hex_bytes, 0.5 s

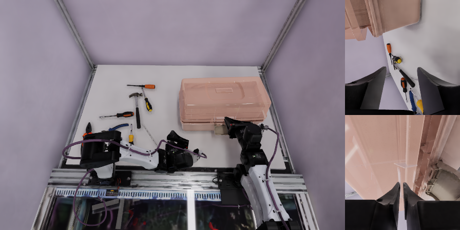R 255 786 453, -5 35 93, 1 94 -35, 6. L -6 852 391, 27 43 86, -6 90 -43, 57. Camera 944, -1 85 52, 100 1 0

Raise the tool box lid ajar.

7FF7F67FA808809813FFF8F77E382D87589A92D600
